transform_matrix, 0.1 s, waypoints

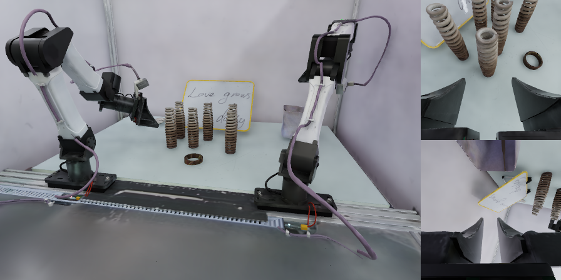R 505 -374 262, 49 40 -77, -84 45 -30, 24. L 295 187 122, 51 -80 -32, -84 -54 1, 82. Camera -598 -197 403, 92 17 -36, 18 -98 0
right matrix: -0.230 -0.839 0.493 0.505 -0.798 0.452 0.398 -0.374 -0.557 -0.303 -0.774 0.262; gripper: 0.024
left matrix: 0.181 -0.842 0.508 0.295 -0.261 -0.539 -0.801 0.187 0.948 0.013 -0.318 0.122; gripper: 0.082

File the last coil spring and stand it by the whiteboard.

right matrix: -0.227 -0.843 0.488 0.499 -0.798 0.448 0.403 -0.376 -0.558 -0.298 -0.774 0.265
left matrix: 0.167 -0.855 0.492 0.289 -0.254 -0.519 -0.816 0.187 0.953 0.011 -0.304 0.124
